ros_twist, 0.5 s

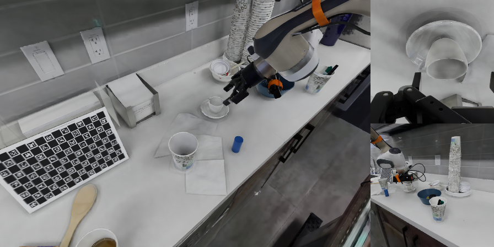R 635 105 90, 43 39 -81, -66 75 0, 82. Camera 273 600 581, 52 -43 -74, -63 -78 1

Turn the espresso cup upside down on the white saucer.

twist: {linear: {x: 0.037, y: 0.029, z: -0.068}, angular: {x: 0.00, y: -0.01, z: 0.00}}
gripper: {position: 0.082}
